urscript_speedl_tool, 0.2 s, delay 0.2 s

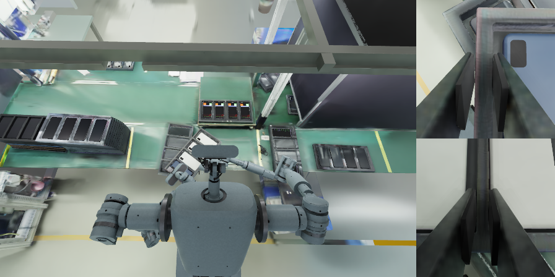R -38 1282 418, -46 82 35, 61 0 80, 11. L -244 1281 320, -39 87 29, 61 1 80, 16. Camera 1359, 1 91 42, 100 -1 0

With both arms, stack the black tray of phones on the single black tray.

speedl(in_tool([0.133, -0.008, 0.093, 0.37, -0.01, -0.49]), a=5) # right
rq_move(255) # right
speedl(in_tool([0.026, -0.059, 0.015, 0.29, 0.00, -0.51]), a=5) # left
rq_move(255) # left
